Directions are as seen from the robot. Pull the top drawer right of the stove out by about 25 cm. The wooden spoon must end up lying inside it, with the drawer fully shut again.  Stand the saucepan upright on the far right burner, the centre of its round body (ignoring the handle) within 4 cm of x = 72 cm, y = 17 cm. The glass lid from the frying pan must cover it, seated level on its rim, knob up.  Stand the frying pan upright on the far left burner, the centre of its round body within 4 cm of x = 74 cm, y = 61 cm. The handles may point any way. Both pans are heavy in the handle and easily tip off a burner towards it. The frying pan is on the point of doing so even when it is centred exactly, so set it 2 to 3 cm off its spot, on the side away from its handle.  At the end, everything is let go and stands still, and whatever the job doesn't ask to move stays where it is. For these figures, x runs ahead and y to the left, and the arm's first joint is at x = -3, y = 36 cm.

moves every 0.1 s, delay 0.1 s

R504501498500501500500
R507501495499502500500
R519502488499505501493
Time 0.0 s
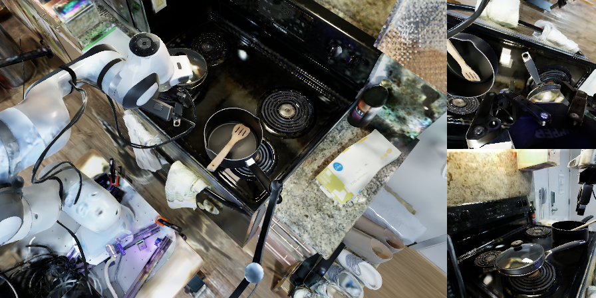C564 R456729404503598520410494544088e384642296

R529504481498508502493
R538505476497510502488
R543505473496510502494
R544503475496510502495
R545502476496510503492
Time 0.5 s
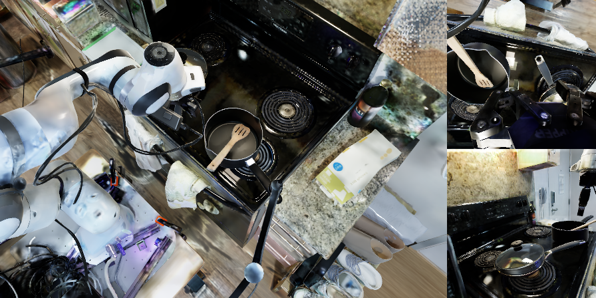C564 R468732396503598518416493554075e385642299

R546501476496510503492
R546501475495510503495
R546502474495510503493
R546502474495510504492
R547502474495510504494
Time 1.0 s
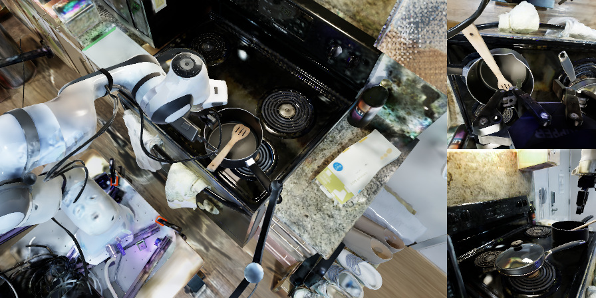C564 R483734387502599515425492566059e390639305

R547502474494510504492
R548502473494510504492
R547502473494510504494
R548502473494511504493
R546502474495511504493
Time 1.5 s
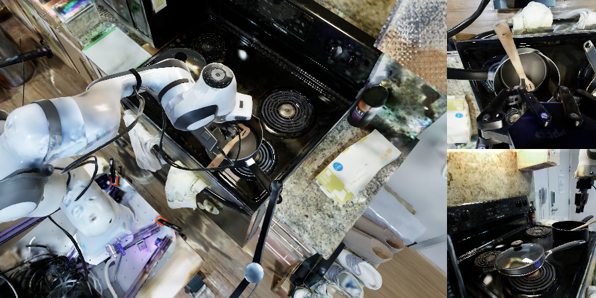C564 R499736377500599511435492575049e398638312

R542502477495510504495
R533501482495508503500
R528500486496507503495
R523498489497506503495
R520497490497505503495
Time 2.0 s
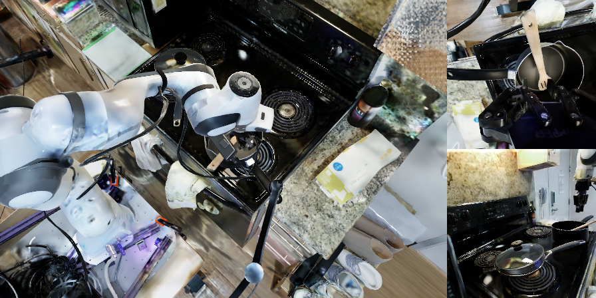C564 R511738371499600508442493581039e406638318

R518497491498505502500
R515497493498505502500
R513497494498504502500
R512497495498504502500
R512497494498504502500
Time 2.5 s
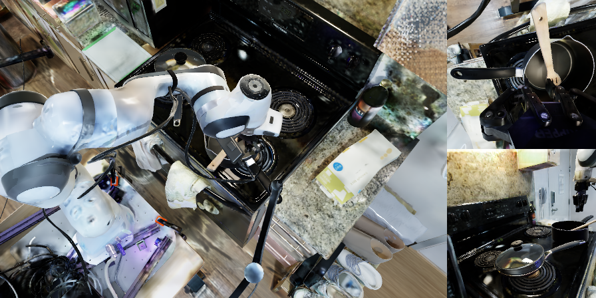C564 R515738368499600506445494583038e409638320

R512497494499504502500
R510497495499504502500
R507496497499503502500
R505496499499502502500
R504496500
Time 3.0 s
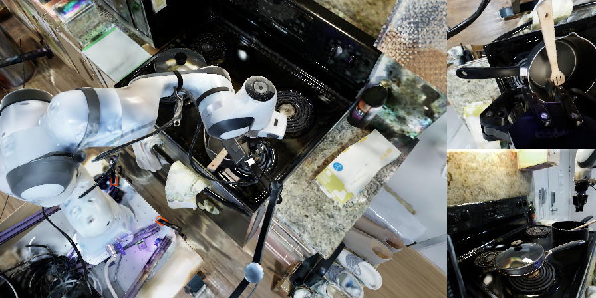C564 R517738367498600505447495584038e411638321

R503496500
R503496500
R503496500
R502497500
hold
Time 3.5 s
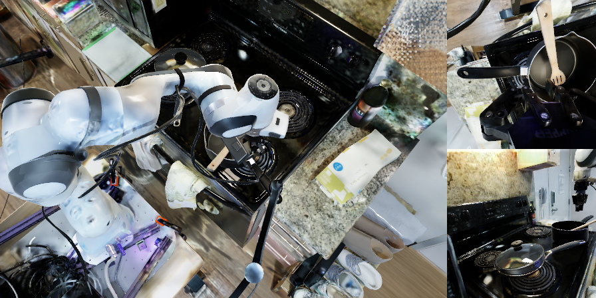C564 R518737367497600504448495585038e412638322

hold
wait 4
R500504500
R501508500
R502520499501501500500
R504531499
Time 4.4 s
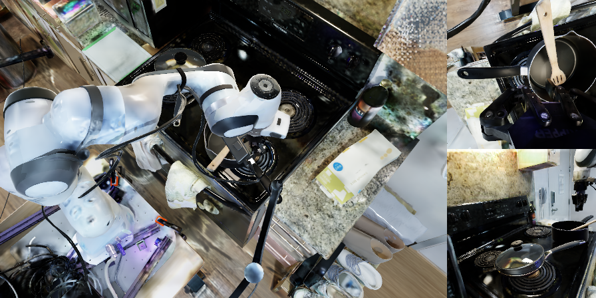C564 R518738367496600504449494586038e413639323

R505538499501502499500
R504540499
R503534499
R502528500
R501522500501498498500
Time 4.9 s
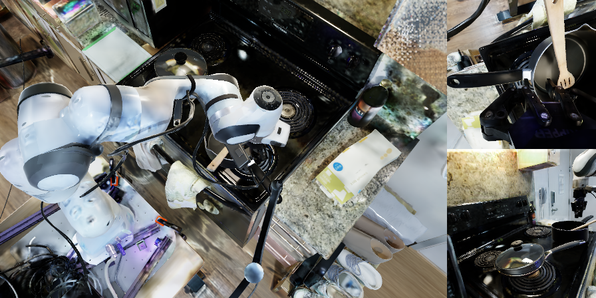C564 R520750366495600504452494587038e417640326

R500519500501498497500
R499516500501498497500
R499515501501497497500
R499512501502497498500
R499511502502497498500
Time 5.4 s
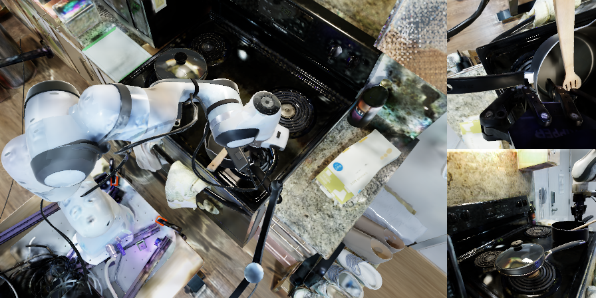C564 R520755366495600504453494588038e420640328

R499512501502497498500
R499512501501497497500
R499510500501497497500
R498507501501497497500
R498505501501497498500
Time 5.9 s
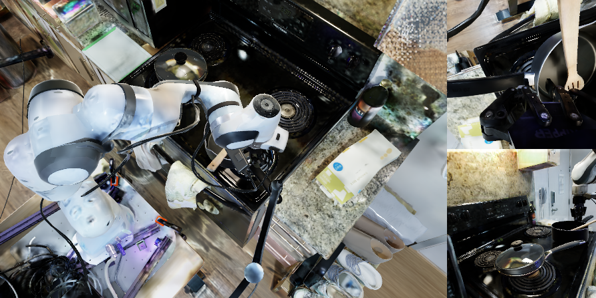C564 R520758367495600504453494588038e421641329

R498504501501497498500
R498503501501497498461
R498503501501497498461
R498503501501497498464
R498502501501497498473
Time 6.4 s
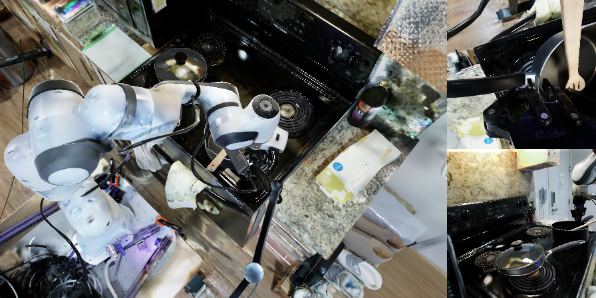C564 R520759366496600504452495587017e421641329

R498500501501498499483
R498498501501499499492
R498498501501500500495
R498498500501500500495
R498498500500500500495
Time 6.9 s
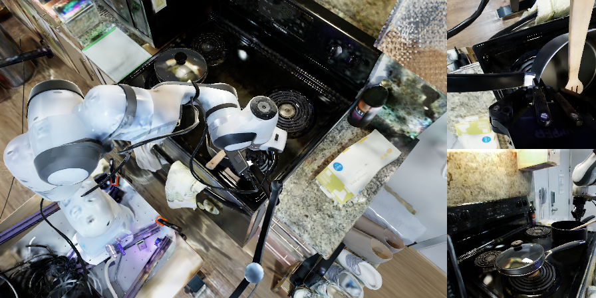C564 R520759367497600505450495586005e420640329

R498498500
R498498500
R499498500
hold
hold
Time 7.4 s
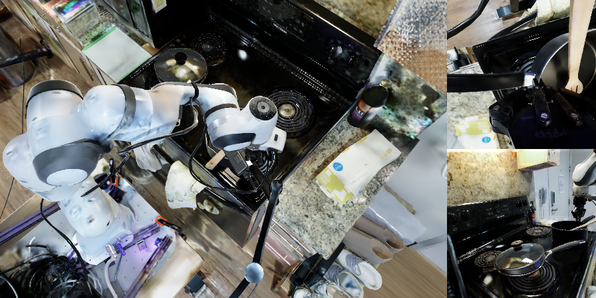C564 R519759367497600505450494586005e420640328

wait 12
R501493500
R501488500
R505473503
R509458505
R522458514
R533464522500503499495
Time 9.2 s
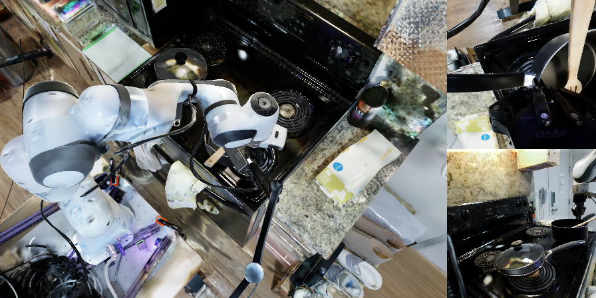C564 R520752368496600505449494586005e419640328

R540474527500503499495
R545488531499504500495
R549499535499504501495
R552506537500504501495
R544509530500504501495
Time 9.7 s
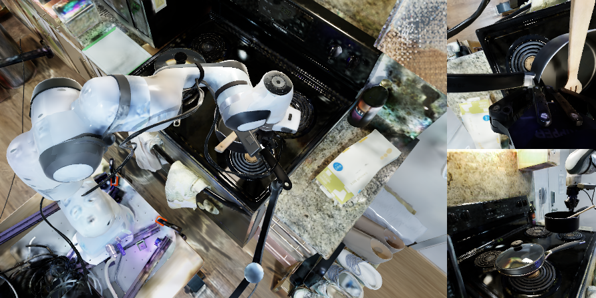C564 R530744377498600505450494586005e424642332

R545509530500504501495
R546507531500504501495
R549504534500504501495
R542504528500504501495
R543505529500504501495
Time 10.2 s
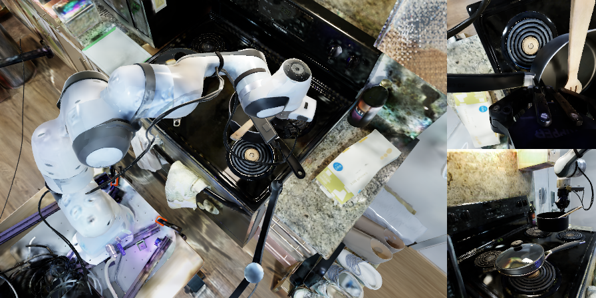C564 R542745387498600505451495587005e434649342

R545506530501504501495
R550506533501504501495
R543507527501503501495
R545511528501503500495
R545514528501504501495
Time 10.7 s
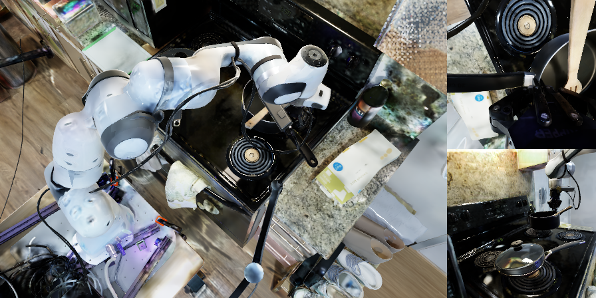C564 R552745396498600504453495588005e444657349

R540513526501504501495
R537519524501503501495
R533523520501503500495
R527521516502503500495
R522522512502503501495
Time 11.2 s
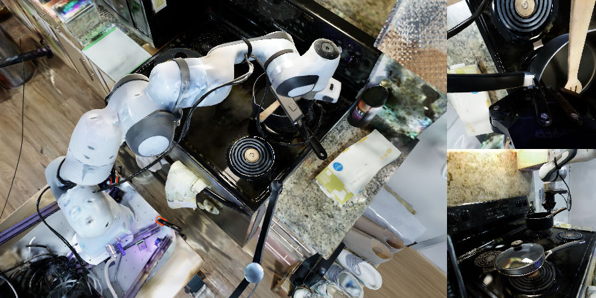C564 R561749402498600503454496589005e452666354

R518521510502503501495
R515520508502502501495
R513519508502502501495
R512516507502502501495
R512515507502502500495
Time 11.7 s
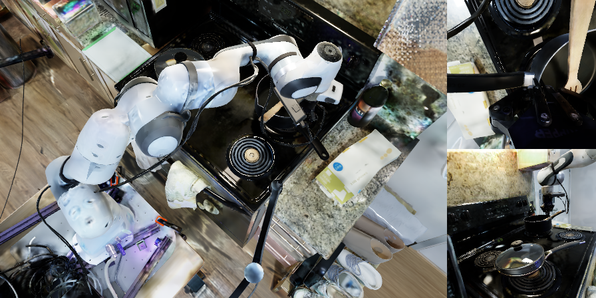C564 R563754404497600503454496589005e455671355

R512515507503503500495
R511516507503503500495
R512516506503503500495
R512514506503503500495
R512512506503502499495
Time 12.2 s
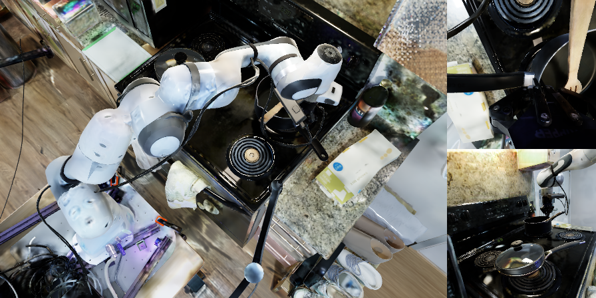C564 R563756404496600503454496589005e456672356

R512510506503502499495
R512509506503502499495
R512508506503502499495
R512509506503502499495
R511508505502502499495
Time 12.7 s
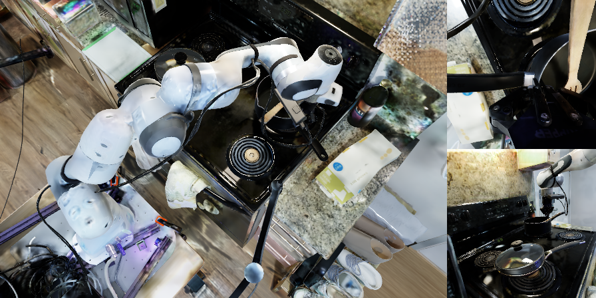C564 R564757405496600504454495589005e457673356

R509507503
R505504502
R502502501
hold
R498500500
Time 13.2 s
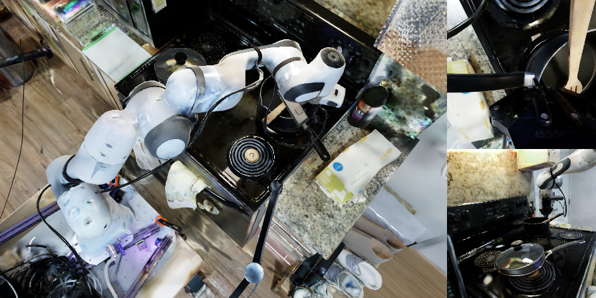C564 R567759406497600505456494589005e459676356

R498500499
R498500499
R498500499
R498500499
R498500499
R498500499
R498500499
R498500499500500500532
R498500499500500500532
R497501498500500500530
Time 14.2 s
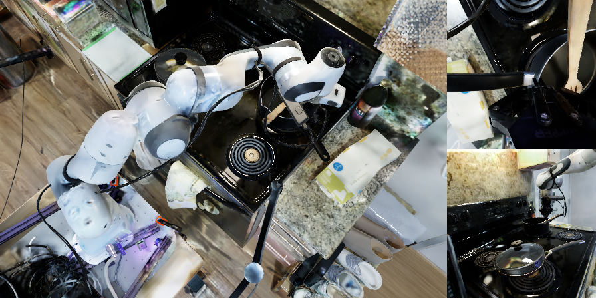C564 R567758406498600506456494589015e459676356

R497503498499500501522
R496505497499500501513
R496505497
R496505497
R496505497
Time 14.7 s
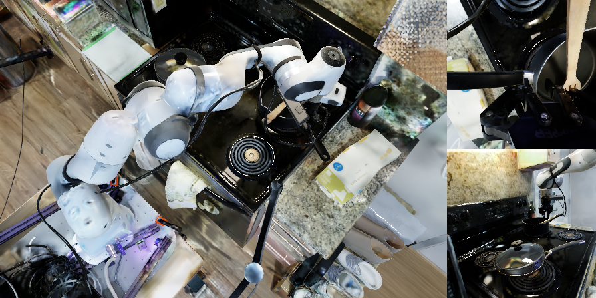C564 R567758406498600506456494589037e458675356

R497505497
R497504498
R498503498
hold
hold
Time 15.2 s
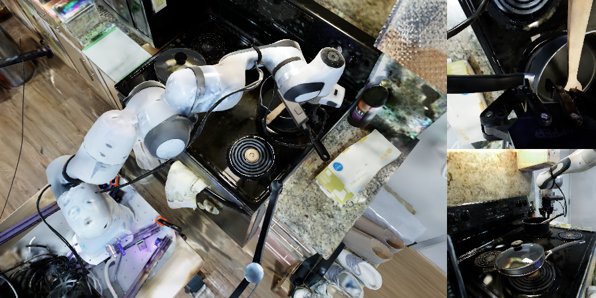C564 R566759406497600505456494590037e458675356

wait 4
R500493499
R500488499
R498472497
R495459496
R482450489505503498500
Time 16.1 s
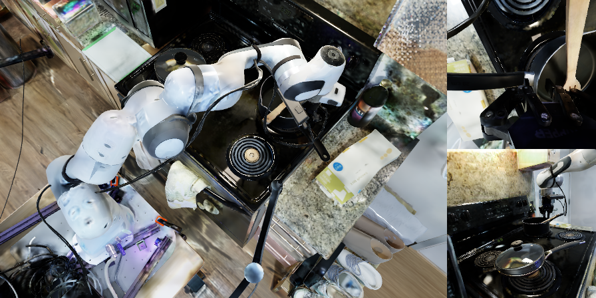C564 R566754405498600505456495589037e456671354

R471445483509506495500
R456447477514509493500
R443450474518512492500
R435464476520512492500
R430479476521512494500
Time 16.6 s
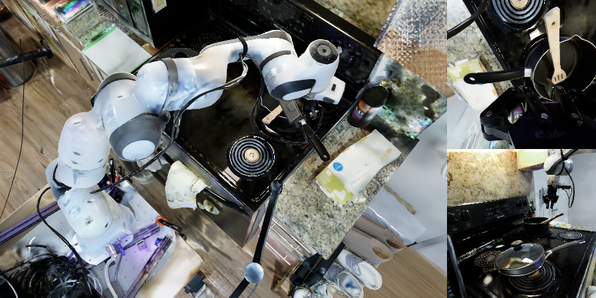C564 R560731398511598519464486592037e441655345

R437498480517509497500
R442510481518509496500
R449512484519509494500
R459509488516506493500
R459507485516506493500
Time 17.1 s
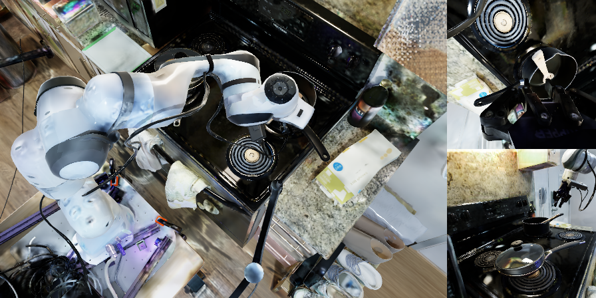C564 R541733390518591537475468591037e421641330

R459505484517506492500
R465502485516506493500
R465505480516507493500
R466506478517507493500
R471506479515507494500
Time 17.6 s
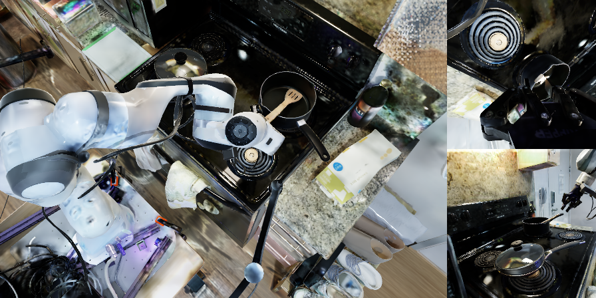C564 R528738384527581552483451586037e409638320

R474510475515507494500
R477511472515508494500
R481511472515508494500
R484513469514509495500
R487513467514509495500
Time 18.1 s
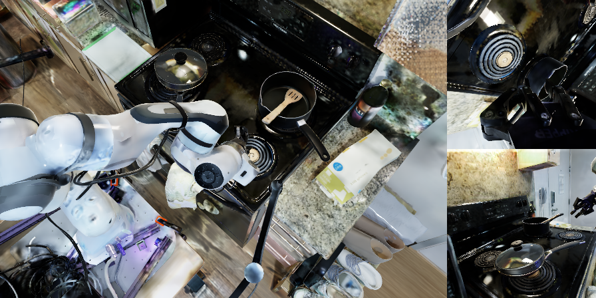C564 R517746373534570563492436576037e402638311

R489514466513510495500
R493515464513510495500
R496515464513510495500
R500514462513510494500
R504507470509508494500
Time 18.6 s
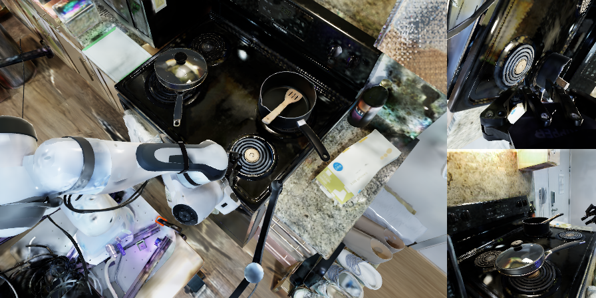C564 R511756360542559568502424565037e401639305

R509508466508509494500
R512510463507510495500
R514514456507511495500
R514512462505509495500
R517514458504510495500
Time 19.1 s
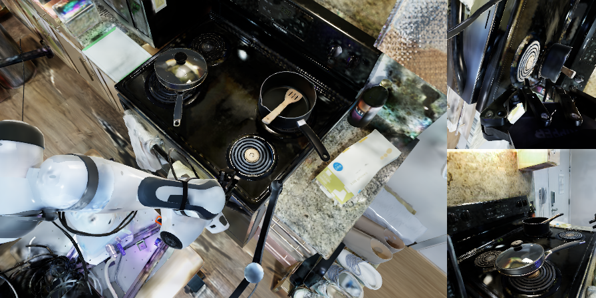C564 R509761349550550570508417555037e403639304

R519515455503512495500
R521517449503514495500
R520514456501511495500
R523515454500512495500
R526516452500513495500
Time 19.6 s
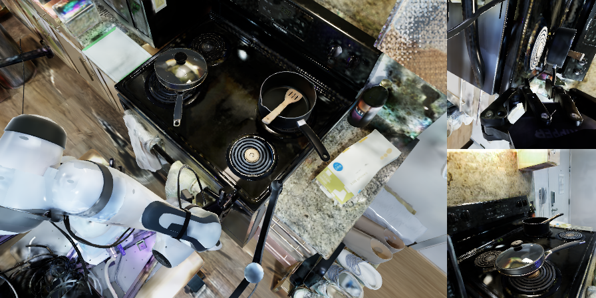C564 R511766338560544567514412546037e410639308

R530517446500515495500
R529515453498512495500
R532520454498512496500
R535525455499512497500
R537531452499513498500
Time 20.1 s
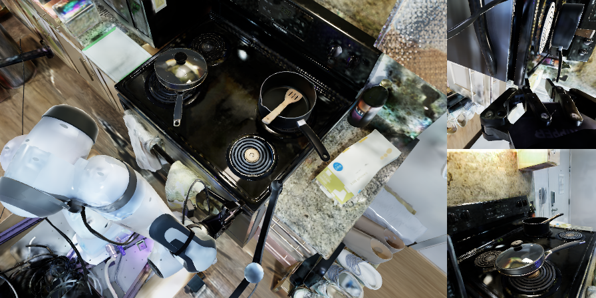C564 R516771326571539559519409536037e422641316

R531529459497509499500
R532536466497506500500
R535540472498504500500
R539545473499504500500
R534539477
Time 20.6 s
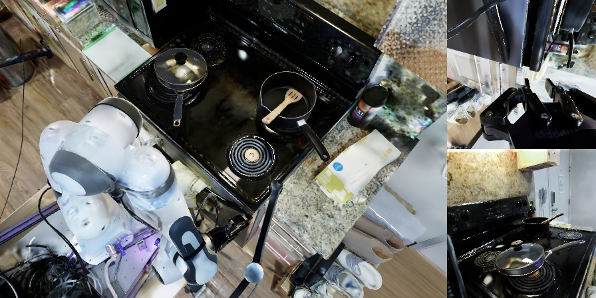C564 R522781318576537553522408533037e441649326

R535543480499500502500
R537544481500499502500
R539543482500498502500
R536539483
R533536485499499502500
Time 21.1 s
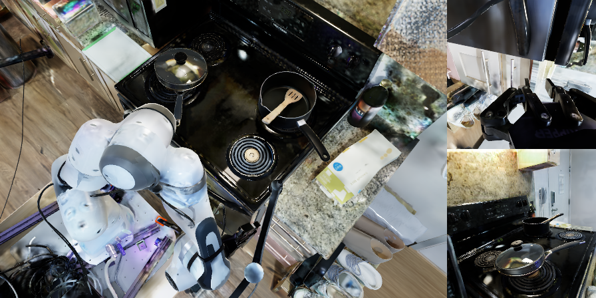C564 R529793315574540554525409533037e456661331

R531531487500499502500
R529526488
R528522488500499500500
R525519488
R523517489500500500500
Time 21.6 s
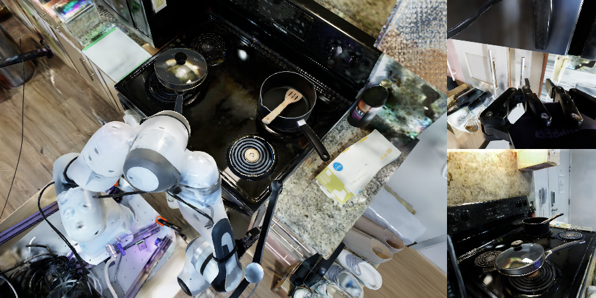C564 R534801313571543556528410534037e463669333

R521514491
R520514491
R519514491501501500500
R519515490
R518513490
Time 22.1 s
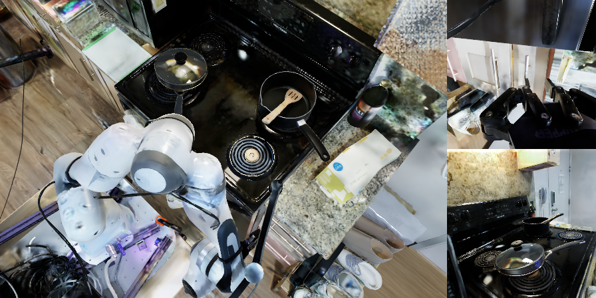C564 R536804313570544556530411533037e465672333

R517511491
R516509492
R515507493
R513506494
R508504495
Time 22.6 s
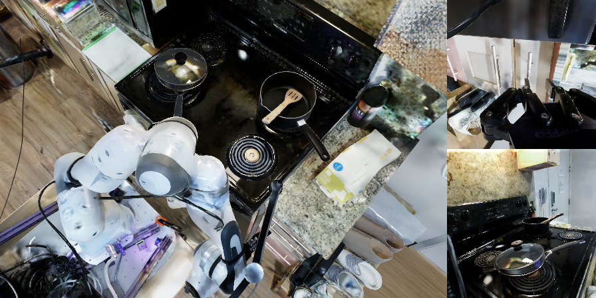C564 R539806311570544556530410533037e467675332

R504502498
hold
hold
R500497501
R499497501
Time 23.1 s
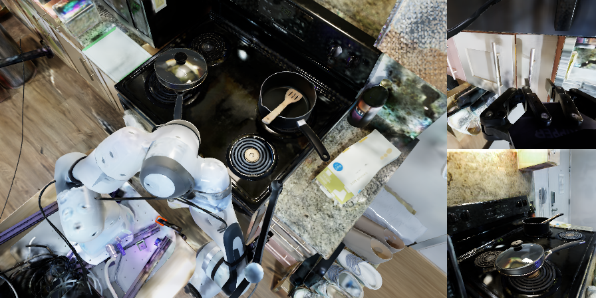C564 R541807311571543556529410533037e469677332

R499497501
R499498501
R499498501
R499498501
R499498501
R499498501
R503501504
R507504507
R517511514
R523517518
R524521516
R522524513498499502500
R519525509498499503500
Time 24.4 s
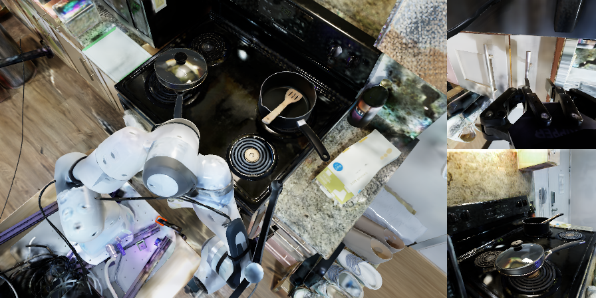C564 R547809317572541557527409531037e469679333

R517524507498499503500
R515522505498500503500
R513520504498500503500
R510517502498500503500
R509516502498500503500
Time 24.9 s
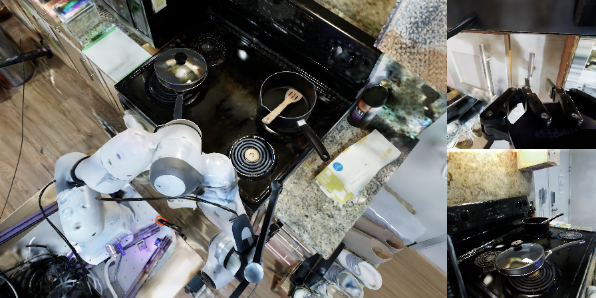C564 R551812321571541557528409531037e471682334

R509516502498500502500
R509516503498500502500
R509517503498500502500
R507516501498500503500
R505515500498500503500
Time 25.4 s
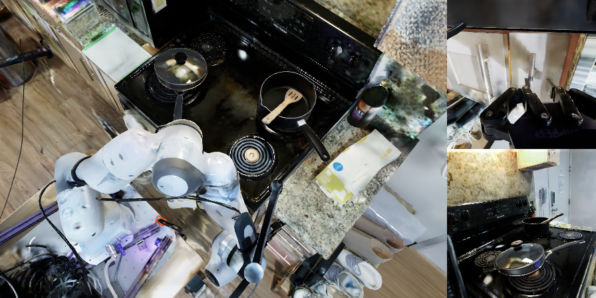C564 R554814323571541557528409530037e472683335

R503513498497500503500
R502512498497500502500
R502512498498500502463
R502512498498500502463
R501511499498500502466
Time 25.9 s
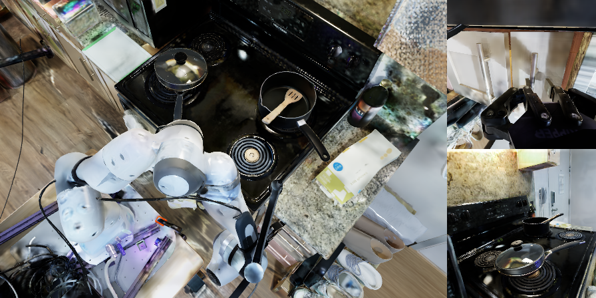C564 R554815322571542557529409531025e472684335

R501508500499500502475
R501504501499500501484
R502501501500499500489
R502501501500499500489
R502501501500499500489
R502501501
R502501501
R502501501
R502501501
R502501501
R502501501
R502501501
R502501501
R502501501
R502501501
R502501501
R502501501
R502501501
R502501501
R502501501
R502501501
R502501501
R498501497499499501490
R495501494498499502490
R484501483496499504490
R474502473493499507490
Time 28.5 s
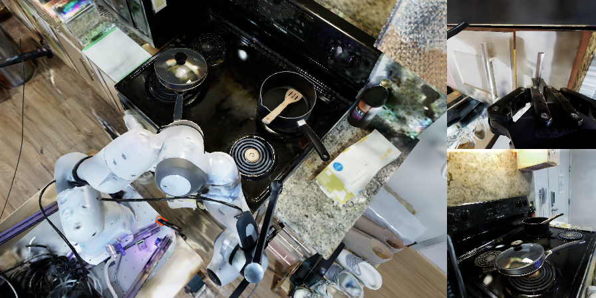C564 R554817322571543556530410532011e472685336

R463502462491500509490
R454502453489501510490
R453502452489501510490
R451502449489502510490
R450503449488502510490
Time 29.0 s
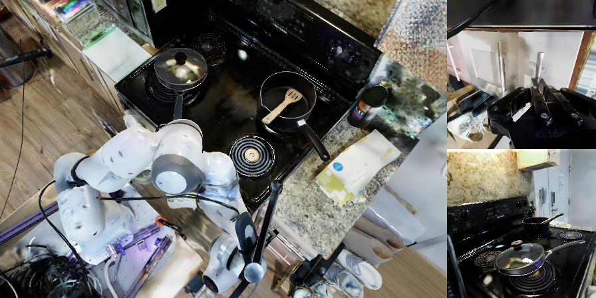C564 R546817313565553554536415539011e471682335

R453503452489502509490
R452503451488502509490
R451503450488501509490
R454503453488501509490
R452503452487501509490
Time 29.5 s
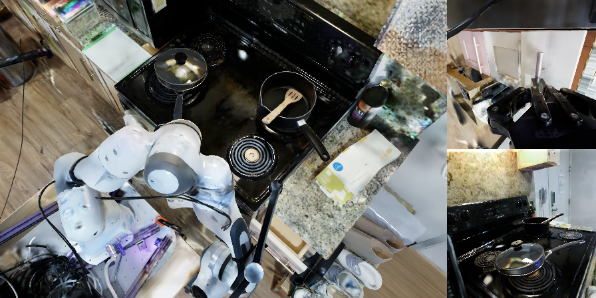C564 R535817300561563549543423546011e469679334

R451503450487501509490
R454503453488501509490
R452503452487500509490
R451504451487500509490
R454504454487500508490
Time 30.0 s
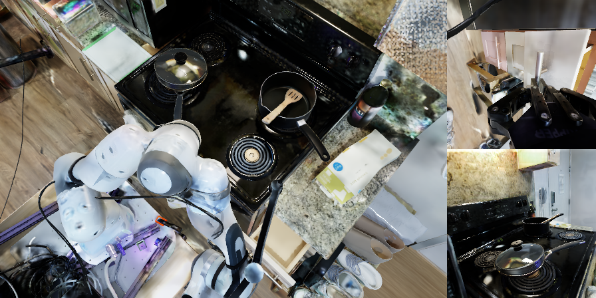C564 R524817288555572542550431553011e468676332

R456504455488500508490
R459504459489500507490
R462504462489500507490
R467504467491499506490
R470504470491499505490
